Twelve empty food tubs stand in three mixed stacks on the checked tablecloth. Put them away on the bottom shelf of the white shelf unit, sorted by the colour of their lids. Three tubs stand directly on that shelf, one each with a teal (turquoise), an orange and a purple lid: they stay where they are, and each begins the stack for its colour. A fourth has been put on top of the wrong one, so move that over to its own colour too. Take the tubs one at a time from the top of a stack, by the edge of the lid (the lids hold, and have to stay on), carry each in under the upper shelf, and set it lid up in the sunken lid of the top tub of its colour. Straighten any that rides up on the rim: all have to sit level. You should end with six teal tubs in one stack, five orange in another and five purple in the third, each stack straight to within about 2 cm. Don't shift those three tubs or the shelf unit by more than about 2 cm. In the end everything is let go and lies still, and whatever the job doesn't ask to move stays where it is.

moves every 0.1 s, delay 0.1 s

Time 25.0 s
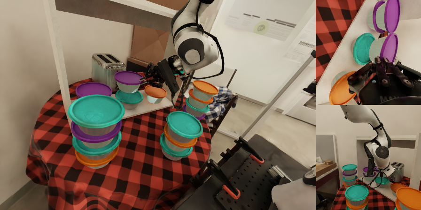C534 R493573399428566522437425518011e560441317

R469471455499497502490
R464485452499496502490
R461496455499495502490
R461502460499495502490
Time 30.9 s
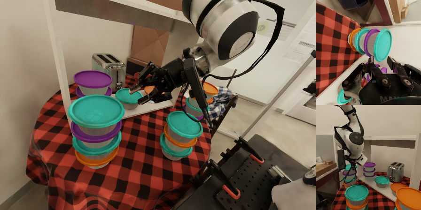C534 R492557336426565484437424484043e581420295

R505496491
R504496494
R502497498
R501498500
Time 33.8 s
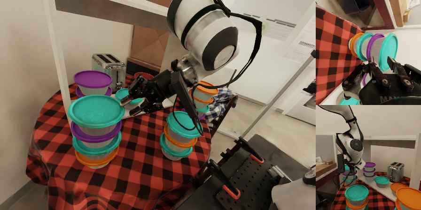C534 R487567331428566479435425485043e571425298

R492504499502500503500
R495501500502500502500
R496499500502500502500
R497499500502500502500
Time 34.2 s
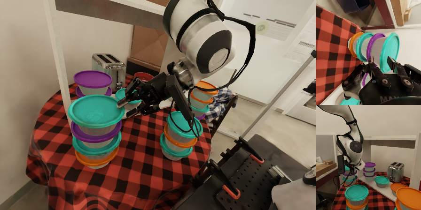C534 R485569331428566480436425485043e569426299

R497499499502500502500
R498499499
hold
hold
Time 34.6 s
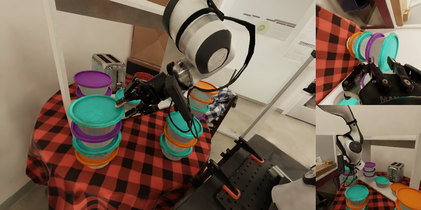C534 R484568331427565481437424484043e569426299

R502500502500500501460
R502500502500500500460
R502500501500500500460
R501500500500500500469
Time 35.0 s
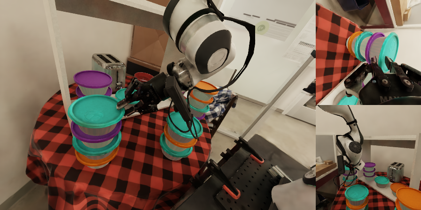C534 R484568331426565481437424484025e569426299

R501500499500500500479
R501500499500500500486
R501500499500500500487
R501500499500500500487
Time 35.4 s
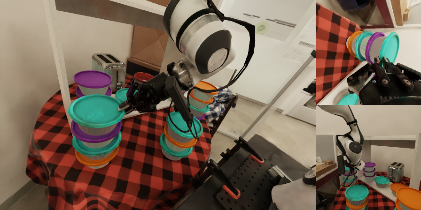C534 R484568332426565481437424484013e569426299

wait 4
R501494499
R500489499
R500480499
R501472499
R502474499
R503479499
R504486498
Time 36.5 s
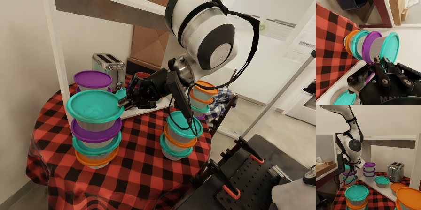C534 R483564332425564482439423483013e571425298

R504491498
R504494498498500497490
R504495498498500497490
R503494499
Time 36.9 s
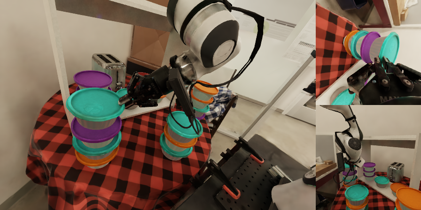C534 R484563332425564482438423483013e573424297

R501495499
R501497499
hold
hold
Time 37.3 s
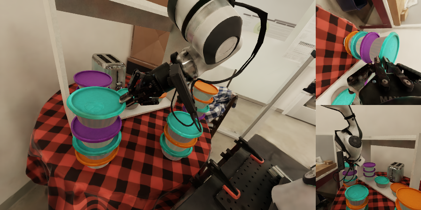C534 R484561331426565481437424484013e575423297

hold
hold
hold
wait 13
R498499501
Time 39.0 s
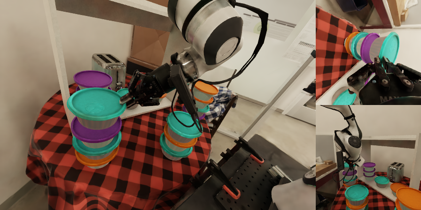C534 R485561331427565481437424484013e575423297

R498499501
R503497511500502500490
R509496520500503500490
R519494538500508500490
R528491553500511500490
R535490565500516500490
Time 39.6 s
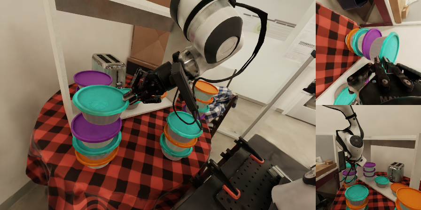C534 R487561337426565484436424486013e575423297

R540489571500520500490
R539493573499522500490
R537497573499523500490
R528505572499522500490
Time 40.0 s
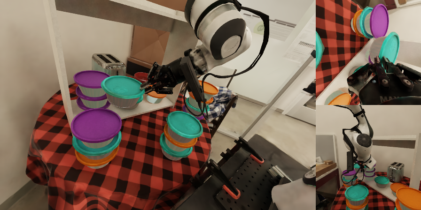C534 R498560358425567498434425497013e578423301

R519515572500521500490
R507526567499518500490
R498535564499516499490
R491539557499513499490
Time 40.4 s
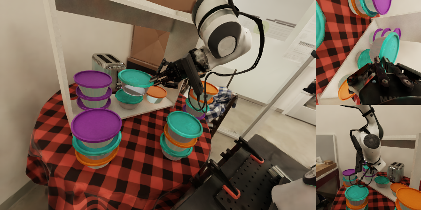C534 R505562378426566513434425510013e576426307

R486538552499511499490
R484535545500509500490
R484530540500507500490
R486526534500506500490
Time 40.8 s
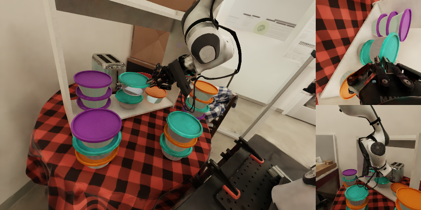C534 R502572391429567519434426516013e566435314

R487522531500506501490
R489520525500506501490
R491519521499505501490
R495519514499504501490
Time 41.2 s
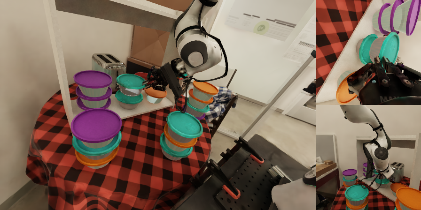C534 R498578398430568521434427517013e560442318

R498518509499504501490
R500517506500503502490
R500515504500503502490
R500512503500502502490
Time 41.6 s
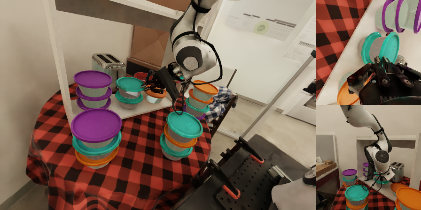C534 R497583400431569521434427519013e558446320

R499509502
R499505502501501503490
R499502502501501503490
R499501502501501503490
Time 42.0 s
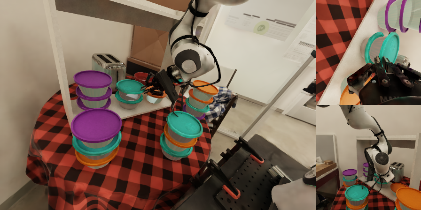C534 R497586400431569521434428520013e556448321

R499501502501501503490
R499501502501501503490
R499501502501501503490
R500500502501500502531
R500500502501500502531
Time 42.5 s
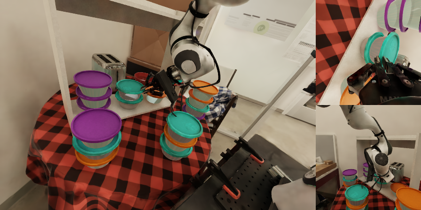C534 R497587400431568522435427521013e557448322

R500499502501500501530
R499499500501500501521
R499500499500500500512
R499500498
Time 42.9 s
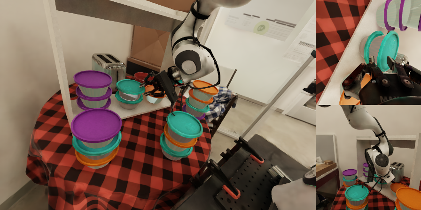C534 R497586401429567523436426520042e557448323

hold
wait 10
R509493497
R517487495
R536477490500501500500
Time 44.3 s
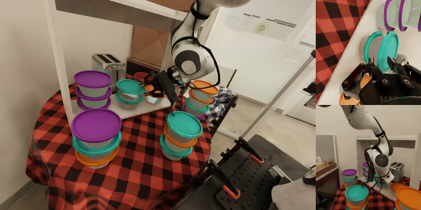C534 R497586401429567523436426520043e558448322

R552467486500502500500
R567458481500503501500
R575452477501504502500
R580450474501505503500
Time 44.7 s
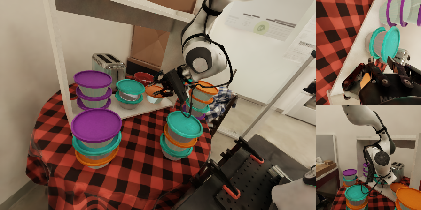C534 R511582400432569526435427524043e563441320

R581451472501506504500
R581452471501507505500
R580454471502508505500
R579456472502509506500
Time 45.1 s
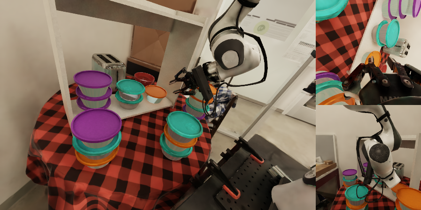C534 R535571396436569533438428530043e577429314

R579458474502510505500
R580462479502510505500
R581466484503511504500
R580472492503510504500
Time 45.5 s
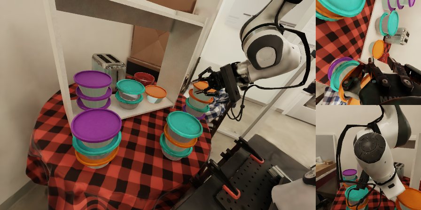C534 R559563392439567541444426538043e593421307

R578478497503510503500
R568484502503508503500
R558488504502506503500
R545492504502504503500
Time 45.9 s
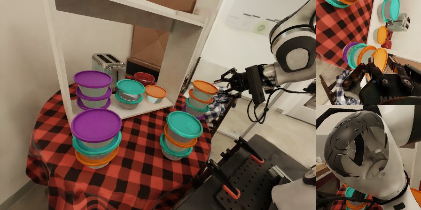C534 R583558393443566549450425543043e604418302

R537494504501502502500
R529495504501501502500
R524495505500501502500
R516496505
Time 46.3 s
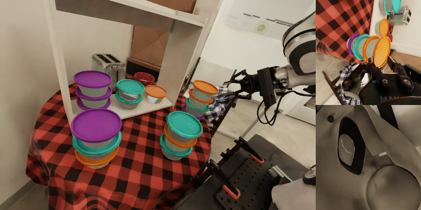C534 R595557394445565552451424543043e607418301

R509496504
R504497503
R502498502
R502498502
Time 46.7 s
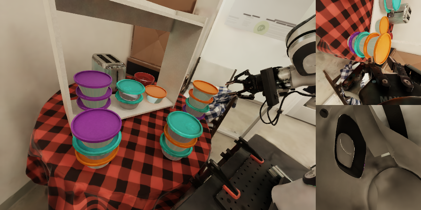C534 R598557394446565553452424544043e608418301

R502498502
R503498502
R503499502
hold
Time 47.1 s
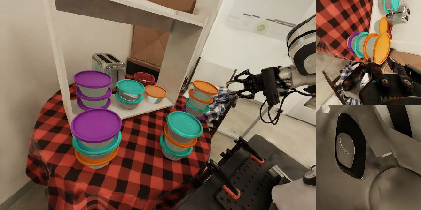C534 R598556395444564552453424544043e608418301

hold
hold
hold
hold
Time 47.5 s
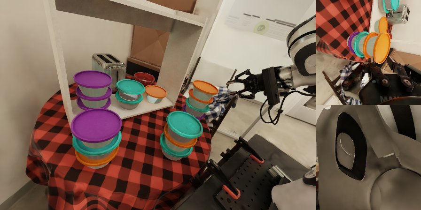C534 R598556395444564552453423544043e608418302

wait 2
R495508503
R491517506
R486527511
R483534516
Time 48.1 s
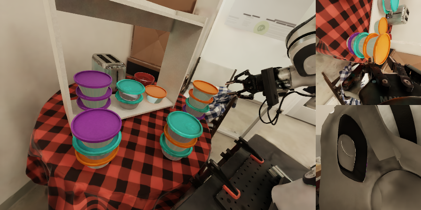C534 R597558395443564552454423544043e607419304

R486531514
R487528514502499497500
R489523514502499497500
R492516512503500497500
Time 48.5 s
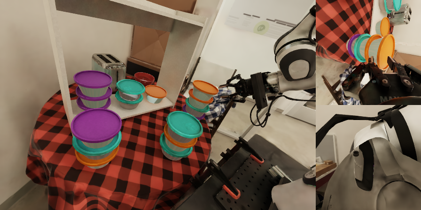C534 R593565398442564551455423545043e600422313

R494511510503500497500
R496506507503500498500
R497503505504501498500
R498501504504501498500
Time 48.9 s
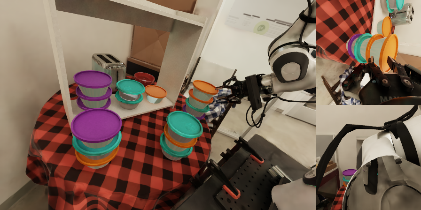C534 R592568400442565550454424546043e597425317

R498500503504501498500
R497500502503500498500
R497501501
R498501499
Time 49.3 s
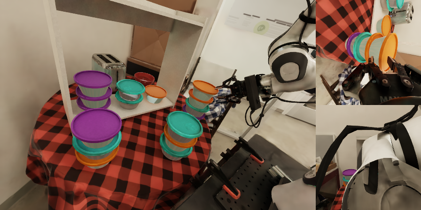C534 R592568401443564552454423544043e597425317

R499501499
R501501498500501499460
R501501498500501499460
R502501498500500499460
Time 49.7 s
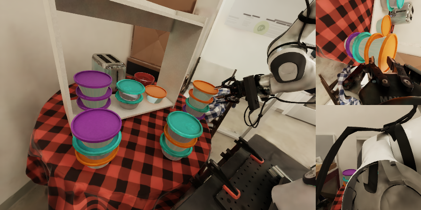C534 R591568401443563553453423543036e597425317

R501501498499500500469
R501500498499500500479
R500500498499500500489
R500500498499500500489
